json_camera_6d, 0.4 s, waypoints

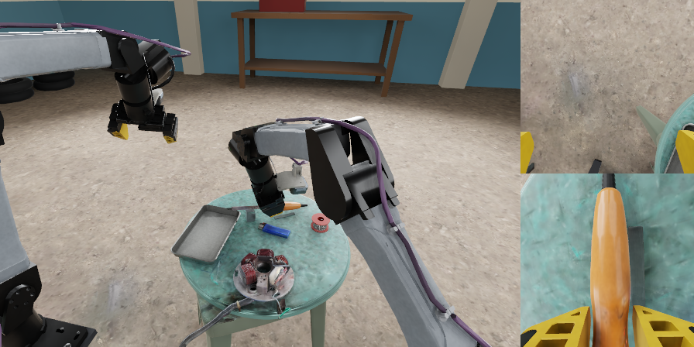R 35 87 763, 24 62 75, 26 70 -66, 23. L -278 -91 703, -16 52 84, 99 7 14, 92. Camera 513, 0 -85 -53
{"right": {"position": [0.035, 0.087, 0.763], "rotation": [0.933, -0.360, -0.008, 0.264, 0.700, -0.663], "gripper": 0.023}, "left": {"position": [-0.278, -0.091, 0.703], "rotation": [-0.013, -0.853, 0.521, 0.987, 0.071, 0.142], "gripper": 0.092}}

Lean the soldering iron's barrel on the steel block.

{"right": {"position": [0.035, 0.088, 0.764], "rotation": [0.934, -0.358, -0.009, 0.263, 0.702, -0.661], "gripper": 0.019}, "left": {"position": [-0.278, -0.092, 0.702], "rotation": [-0.017, -0.850, 0.526, 0.987, 0.070, 0.145], "gripper": 0.093}}
